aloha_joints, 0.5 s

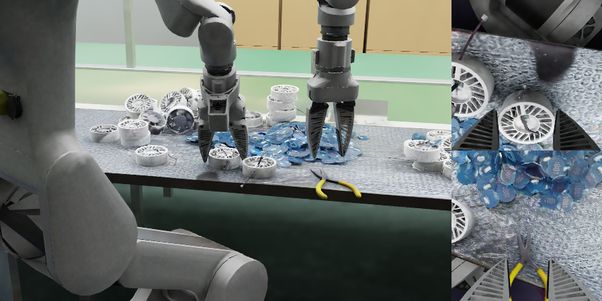R joints 7 -17 -104 -58 55 -75 42, 588 -135 69, 1 0 -100, 78 -63 0, 54. L joints -17 17 129 -110 -2 43 -58, 506 89 23, 30 21 -93, -62 78 -2, 79. Camera -469 -793 515, 70 63 -34, 67 -74 0
[-0.289, 0.299, 2.251, -1.913, -0.033, 0.744, -1.010, 0.66, 0.118, -0.293, -1.816, -1.014, 0.954, -1.305, 0.741, 0.45]

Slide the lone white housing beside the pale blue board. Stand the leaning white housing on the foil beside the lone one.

[-0.306, 0.302, 2.250, -1.923, -0.044, 0.742, -1.012, 0.78, 0.118, -0.294, -1.816, -1.016, 0.954, -1.305, 0.741, 0.44]
